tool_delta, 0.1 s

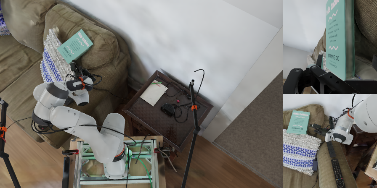R -471 1434 973, -25 5 97, 30 95 3, 85. Camera 1596, 0 89 45, 100 1 0

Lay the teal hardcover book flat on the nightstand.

R500503509500500499501
